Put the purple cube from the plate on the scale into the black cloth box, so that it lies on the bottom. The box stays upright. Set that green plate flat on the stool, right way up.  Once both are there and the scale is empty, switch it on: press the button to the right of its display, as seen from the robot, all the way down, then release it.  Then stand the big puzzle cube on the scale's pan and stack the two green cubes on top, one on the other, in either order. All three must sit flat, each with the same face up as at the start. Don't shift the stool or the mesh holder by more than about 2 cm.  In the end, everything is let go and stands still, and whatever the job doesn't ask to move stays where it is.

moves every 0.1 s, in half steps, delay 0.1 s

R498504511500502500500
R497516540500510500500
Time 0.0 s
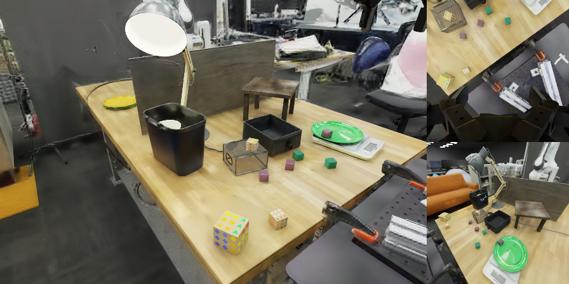C529 R579512377499600502600502496085

R496536585500522500500
R498564638498536500500
R502598689498550500500
R511636730498562500500
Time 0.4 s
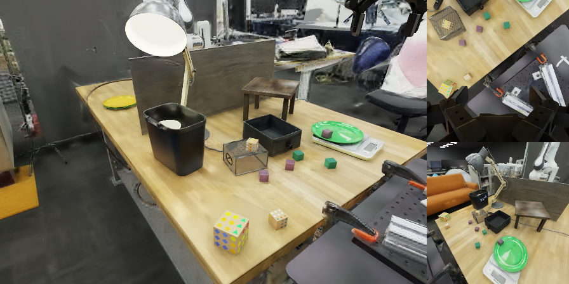C529 R578517388499600502599502486085

R512616688498552500500
R523646702498558500500
R538678711498564499500
R534648667500552498500
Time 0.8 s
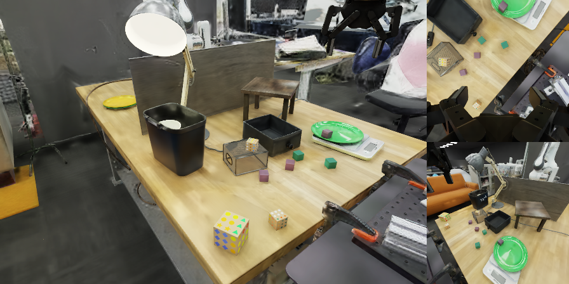C529 R580533413499600501593501463085

R546682678500558498500
R558708673500562498500
R549672636500550500500
R559694634498554500500
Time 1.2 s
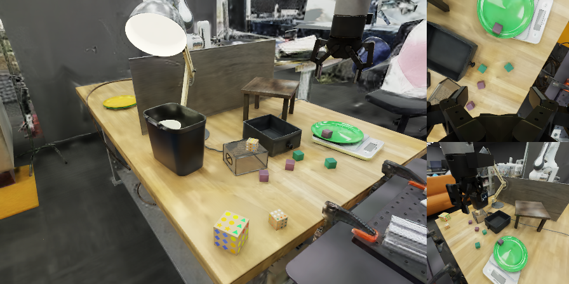C529 R585555434500600501581501442085

R564702621498554500500
R567708607498554500500
R563694590498550500500
R550656564500538500500
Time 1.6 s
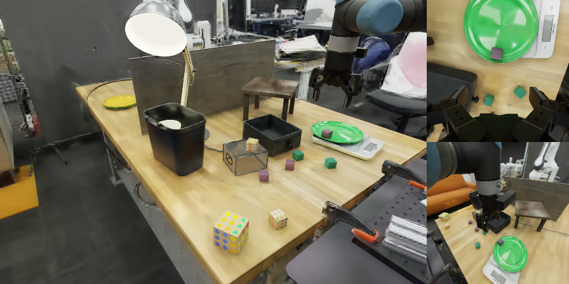C529 R592578448500600500567500426085

R534606541500526500500
R522564522500516500500
R513534511500508500500
R507516504
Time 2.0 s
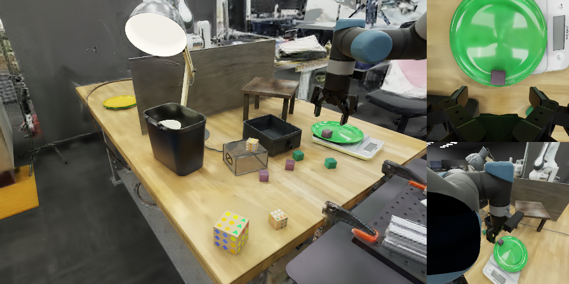C529 R596590453500600500559500419085

R505508503
R502504501
hold
hold
